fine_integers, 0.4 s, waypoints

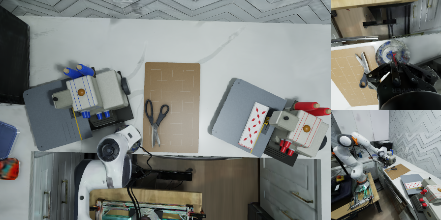R 426 106 51, 0 0 -100, 9 100 0, 9. Camera 536 -60 1147, 3 0 -100, 7 -100 0
42602,10553,5054,1409,31371,57,864

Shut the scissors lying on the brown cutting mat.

42462,10512,6250,1404,31372,60,6775
